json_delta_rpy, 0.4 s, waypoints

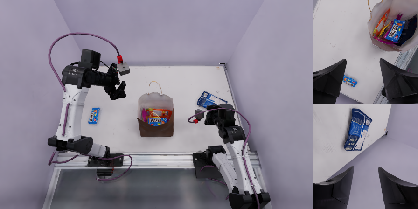R 230 -332 200, 76 0 -65, 65 0 76, 55. L 267 177 363, 35 -64 -69, -90 -44 -5, 76. Camera -163 14 969, 49 -1 -87, -1 -100 1

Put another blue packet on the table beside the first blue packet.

{"right": {"position": {"x": -0.1, "y": 0.0, "z": -0.2}, "rotation": {"roll": 0.1, "pitch": 0.0, "yaw": -0.1}, "grip": 0.63}, "left": {"position": {"x": -35.8, "y": -71.7, "z": -10.6}, "rotation": {"roll": -0.3, "pitch": 2.8, "yaw": -19.9}, "grip": 0.87}}
